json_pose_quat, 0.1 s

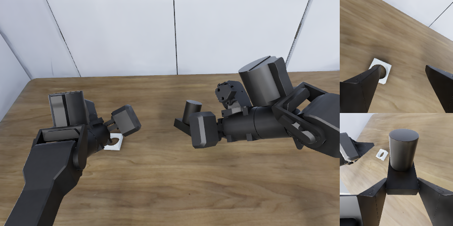R 248 36 149, 37 70 -62, 49 -71 -51, 39. L 298 256 100, 78 -8 -62, 22 -90 38, 67. Camera -62 65 551, 67 8 -74, 4 -100 -6
{"right": {"position": [0.248, 0.036, 0.149], "rotation": [0.340, -0.883, -0.171, -0.275], "gripper": 0.039}, "left": {"position": [0.298, 0.256, 0.100], "rotation": [0.129, 0.882, 0.185, 0.414], "gripper": 0.067}}

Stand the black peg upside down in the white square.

{"right": {"position": [0.251, 0.045, 0.160], "rotation": [0.350, -0.893, -0.135, -0.249], "gripper": 0.000}, "left": {"position": [0.295, 0.248, 0.112], "rotation": [0.176, 0.855, 0.232, 0.430], "gripper": 0.066}}
